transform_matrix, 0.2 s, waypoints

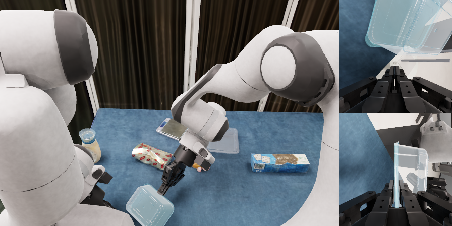R 278 97 76, -65 53 -55, -42 35 84, 7. L 180 223 35, -18 -65 -74, -49 -59 64, 1. Camera -201 48 824, 76 4 -65, 5 -100 -1
right matrix: -0.634 -0.424 -0.647 0.278 -0.773 0.346 0.531 0.097 -0.001 0.837 -0.547 0.076; gripper: 0.007
left matrix: 0.851 -0.493 -0.184 0.180 -0.481 -0.587 -0.651 0.223 0.213 0.642 -0.737 0.035; gripper: 0.001

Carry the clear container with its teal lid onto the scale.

right matrix: -0.632 -0.418 -0.652 0.280 -0.775 0.346 0.530 0.095 0.004 0.840 -0.542 0.077; gripper: 0.000
left matrix: 0.852 -0.490 -0.182 0.180 -0.478 -0.589 -0.651 0.223 0.213 0.642 -0.737 0.035; gripper: 0.000
